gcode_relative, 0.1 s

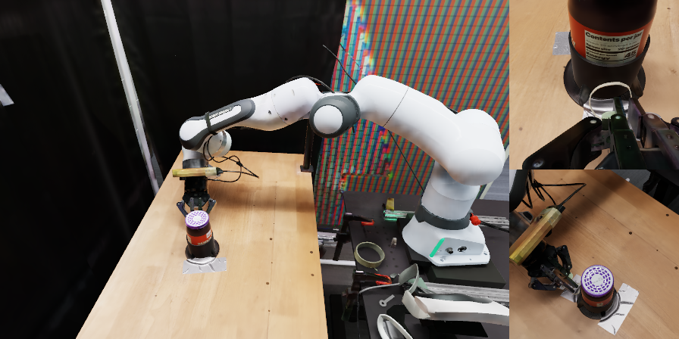R 698 52 32, -20 75 -63, 97 25 -1, 12. Camera 413 676 730, 13 -80 -58, -99 -16 0

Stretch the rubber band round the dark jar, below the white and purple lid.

G91 G1 X-2.6 Y-0.9 Z-0.8 A0.0 B0.0 C0.0 S10.8
